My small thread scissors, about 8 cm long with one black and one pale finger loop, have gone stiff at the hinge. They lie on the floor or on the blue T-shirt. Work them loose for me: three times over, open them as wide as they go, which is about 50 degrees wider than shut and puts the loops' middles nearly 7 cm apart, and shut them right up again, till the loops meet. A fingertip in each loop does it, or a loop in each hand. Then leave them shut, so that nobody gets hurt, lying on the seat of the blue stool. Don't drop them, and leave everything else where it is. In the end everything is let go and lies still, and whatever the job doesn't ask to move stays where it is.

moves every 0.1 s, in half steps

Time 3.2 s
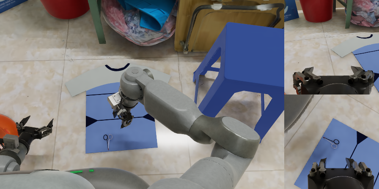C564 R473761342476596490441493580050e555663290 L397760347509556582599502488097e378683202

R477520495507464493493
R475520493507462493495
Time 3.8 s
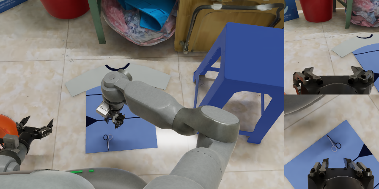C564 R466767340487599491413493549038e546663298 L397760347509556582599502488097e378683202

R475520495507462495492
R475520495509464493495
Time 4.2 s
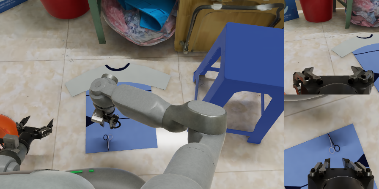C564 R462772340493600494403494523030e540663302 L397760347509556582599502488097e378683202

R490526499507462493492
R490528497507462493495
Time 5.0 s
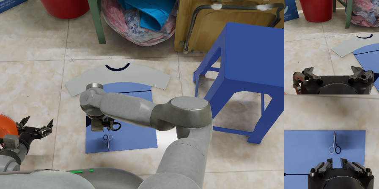C564 R459780340500600500400500490021e532663305 L397760347509556582599502488097e378683202

R500514502
R500516498
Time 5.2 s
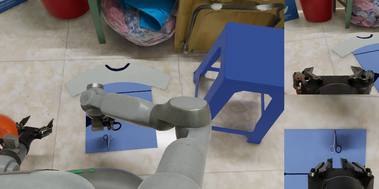C564 R459781340500600500400500490021e532663305 L397760347509556582599502488097e378683202

R499512496
R501506496
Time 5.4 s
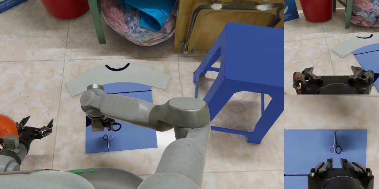C564 R459782340500600500400500490021e531663305 L397760347509556582599502488097e378683202

R500502498
hold
R500516488
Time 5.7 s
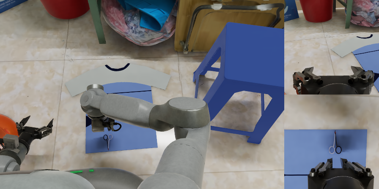C564 R459782340500600500400500490021e531663305 L397760347509556582599502488097e378683202

R503530481
R505534477
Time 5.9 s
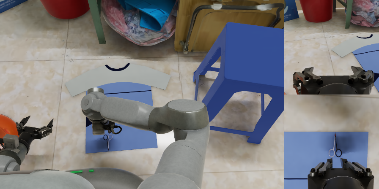C564 R459784338500600500401500490021e531664304 L397760347509556582599502488097e378683202

R504526485
R503520490
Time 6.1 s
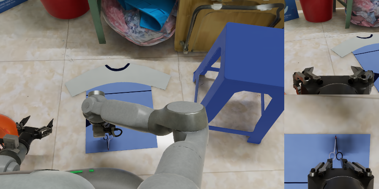C564 R460788336500600500401500490021e531666303 L397760347509556582599502488097e378683202

R501512494
R501510496
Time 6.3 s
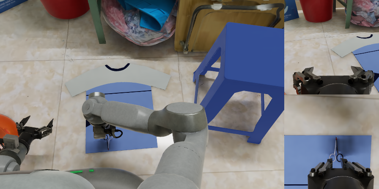C564 R460789336500600500401500490021e530666303 L397760347509556582599502488097e378683202

R500512500
R500516498
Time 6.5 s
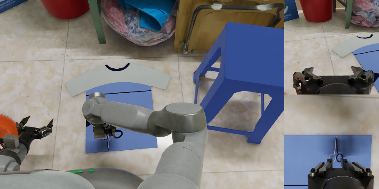C564 R460790336500600500401500490021e530666303 L397760347509556582599502488097e378683202

R500512498
R500512498
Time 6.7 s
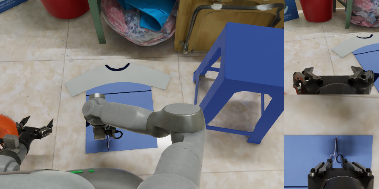C564 R460791336500600500401500490021e529667302 L397760347509556582599502488097e378683202

R500512500
R502508498
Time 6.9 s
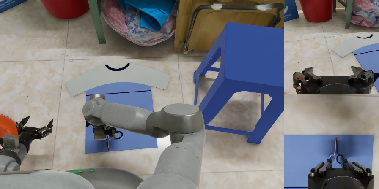C564 R460792336500600500401500490021e529667302 L397760347509556582599502488097e378683202

R500504500
hold
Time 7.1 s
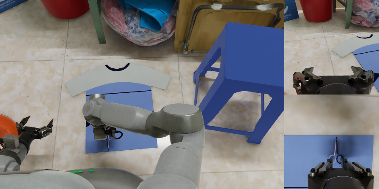C564 R460792336500600500401500490021e528667302 L397760347509556582599502488097e378683202

hold
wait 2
R500498498500502500505
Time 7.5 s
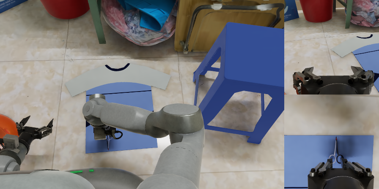C564 R460792336500600500401500490021e528667302 L397760347509556582599502488097e378683202

R500494498500502500505
R502496500
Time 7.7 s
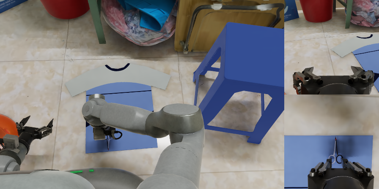C564 R460792335500600500400500490024e528667302 L397760347509556582599502488097e378683202

hold
hold
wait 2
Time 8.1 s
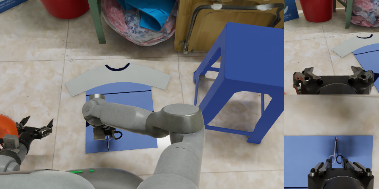C564 R460792335500600500400500490024e529667302 L397760347509556582599502488097e378683202

hold
hold
hold
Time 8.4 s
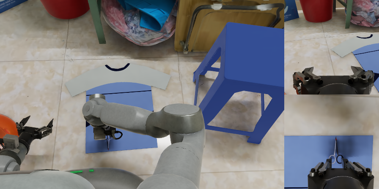C564 R460792335500600500400500490024e529667302 L397760347509556582599502488097e378683202

R500500500500500500515
R500498500500500500515
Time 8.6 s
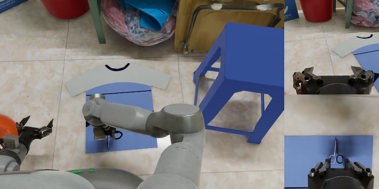C564 R460792335500600500400500490029e529667302 L397760347509556582599502488097e378683202

R500500500500500500524
R500502500500500500517
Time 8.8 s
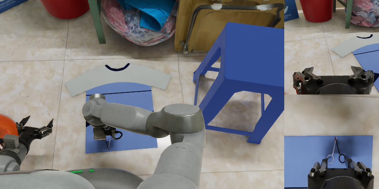C564 R460792335500600500400500490046e529667302 L397760347509556582599502488097e378683202

R500504500500500500522
R500504500500500500515
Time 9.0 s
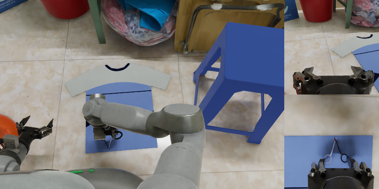C564 R460792335500600500400500491059e529667302 L397760347509556582599502488097e378683202

R500504500500500500517
R500504500500500500511
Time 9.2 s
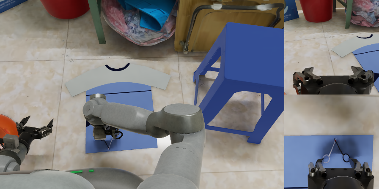C564 R460792336500600500400500491069e529667302 L397760347509556582599502488097e378683202

R500504498500500500511
R498504498500498500507
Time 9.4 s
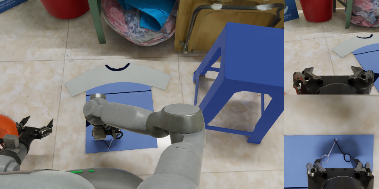C564 R460792336500600500400500491075e529667302 L397760347509556582599502488097e378683202

R497504496
R499502496
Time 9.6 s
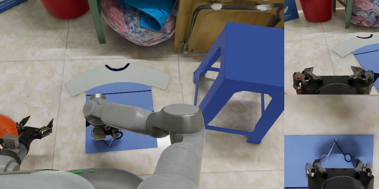C564 R460792336500600500400500491077e529667302 L397760347509556582599502488097e378683202

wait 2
R500500498500500500492
R500496498500500500492
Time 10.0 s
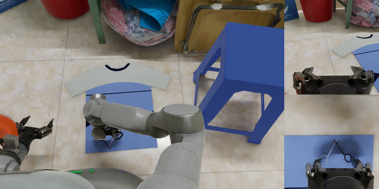C564 R460792336500600500400500491074e529667302 L397760347509556582599502488097e378683202

R500496500500500500481
R500494502500500500485
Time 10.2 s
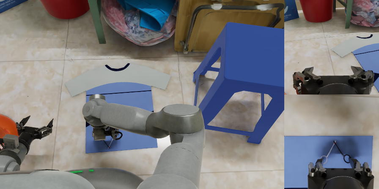C564 R460792335500600500400500490063e529667302 L397760347509556582599502488097e378683202

R501496504500500500477
R498496502500500500483
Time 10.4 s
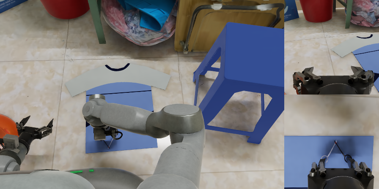C564 R460792335501600500401501490050e529667302 L397760347509556582599502488097e378683202

R498498502500502500476
R501500504500502500483
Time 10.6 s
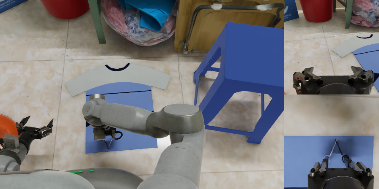C564 R460792335501600500400501490037e529667302 L397760347509556582599502488097e378683202

R498500502500500502478
R498502502500500502485
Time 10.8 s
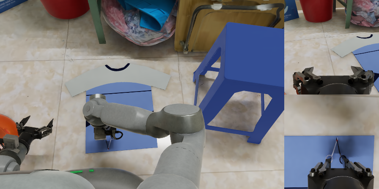C564 R461792335500600500400500490025e529667302 L397760347509556582599502488097e378683202

R498502502500500500483
R496502501500500500489
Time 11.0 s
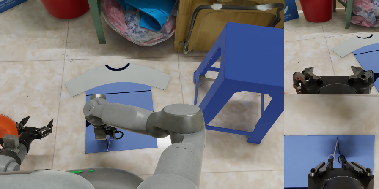C564 R461792336501600500400500491015e529667302 L397760347509556582599502488097e378683202

R496502499500500500491
R494502499500500500495
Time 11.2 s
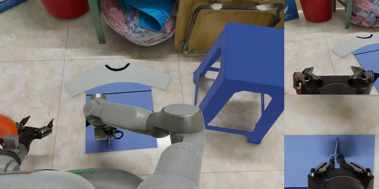C564 R461792336500600500400500491010e529667302 L397760347509556582599502488097e378683202

R494502499
hold
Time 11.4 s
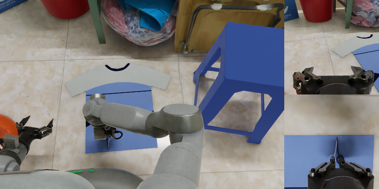C564 R460792336501600500400501490009e528667302 L397760347509556582599502488097e378683202

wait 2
R500498498500500500504
R500496498
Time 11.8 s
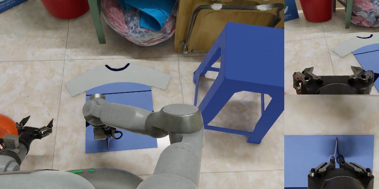C564 R460792336501600500400501490009e528667302 L397760347509556582599502488097e378683202

R500496500500500500516
R500496500500500500514
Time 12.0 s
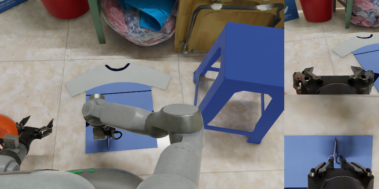C564 R459792335500600500400500490018e528667302 L397760347509556582599502488097e378683202

R502496502500500500524
R505496503500500500517
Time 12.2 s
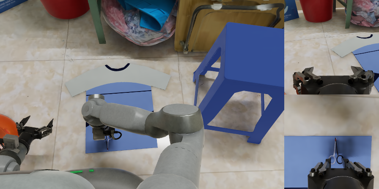C564 R459792335500600500401500490032e528667302 L397760347509556582599502488097e378683202

R507498503502502500525
R509500505502502500518
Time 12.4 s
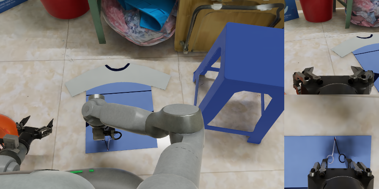C564 R459792335499600500400500491046e528667302 L397760347509556582599502488097e378683202

R508502503500500498523
R506504501500500498515
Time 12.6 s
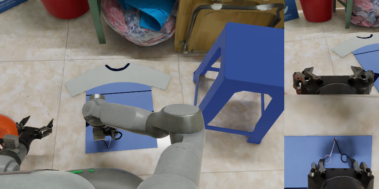C564 R459792335500600500400500490056e529667302 L397760347509556582599502488097e378683202

R505504503500500500517
R500504500500500500511
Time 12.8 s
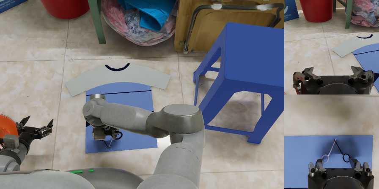C564 R460792335500600500400500491067e529667302 L397760347509556582599502488097e378683202

R502502502500500500511
R502502500500500500507
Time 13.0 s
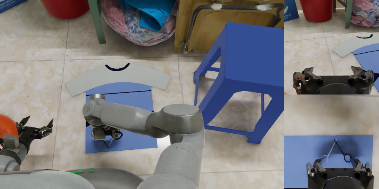C564 R460792335500600500400500491074e528667302 L397760347509556582599502488097e378683202

hold
hold
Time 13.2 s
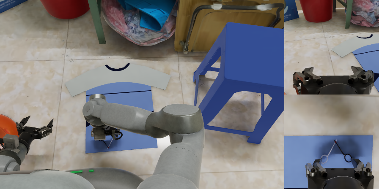C564 R460792335500600500400500491077e528667302 L397760347509556582599502488097e378683202

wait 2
R502498500500500500493
R500494500500500500493
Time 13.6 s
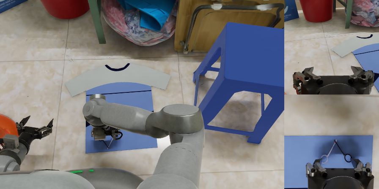C564 R460792335500600500400500491076e528667302 L397760347509556582599502488097e378683202

R500494502500500500481
R498494502500500500485
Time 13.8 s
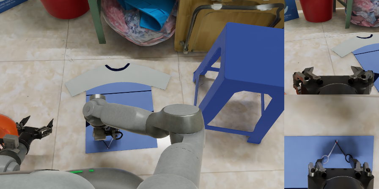C564 R460792335500600500400500490064e529667302 L397760347509556582599502488097e378683202

R498496502500500500476
R496496501500500500482
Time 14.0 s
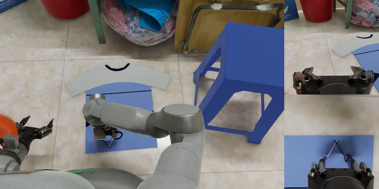C564 R460792335501600500400501490051e529667302 L397760347509556582599502488097e378683202

R496496501500500500475
R496498501500500502483
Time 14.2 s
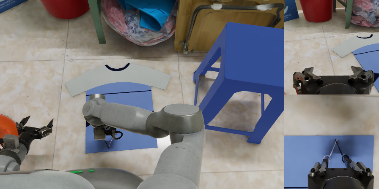C564 R460792335501600500400501490037e529667302 L397760347509556582599502488097e378683202

R498500500500500502479
R498502500500500500486
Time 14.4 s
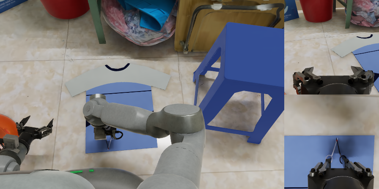C564 R461792336501600500400501490025e529667302 L397760347509556582599502488097e378683202

R496502501500500500483
R494502499500500502489
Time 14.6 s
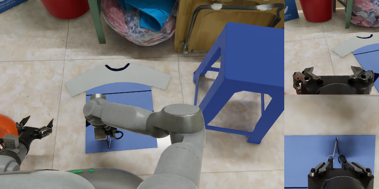C564 R461792336501600500400501491018e529667302 L397760347509556582599502488097e378683202

R492502499500500502490
R494502499500500500495
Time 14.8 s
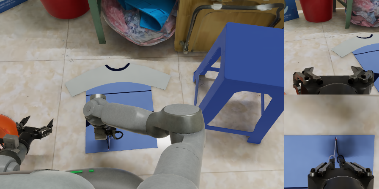C564 R461792336500600500400500491011e529667302 L397760347509556582599502488097e378683202

R496502499
R496500499
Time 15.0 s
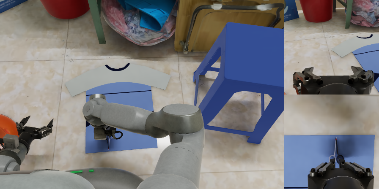C564 R460792336501600500400501491009e528667302 L397760347509556582599502488097e378683202

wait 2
R498498498
R498496498
R500496498500500500517
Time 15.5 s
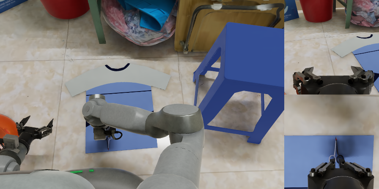C564 R460792335500600500400500490011e528667302 L397760347509556582599502488097e378683202

R502496500500500500517
R504496501500500500526
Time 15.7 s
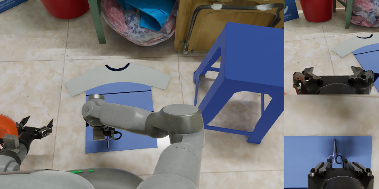C564 R459792335500600500400500490025e528667302 L397760347509556582599502488097e378683202

R505498503500500500518
R507500503500500500525
